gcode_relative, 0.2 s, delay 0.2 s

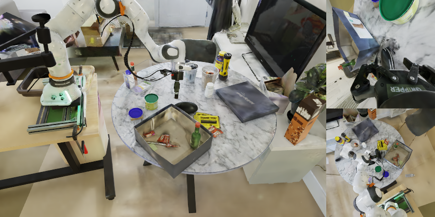R 621 -144 74, -19 -57 -80, 27 75 -60, 88. Camera 307 -1080 907, 17 71 -68, 97 -24 -1

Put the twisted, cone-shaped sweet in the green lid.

G91 G1 X-10.9 Y-33.9 Z17.9 A2.9 B-0.9 C0.0 S87.8
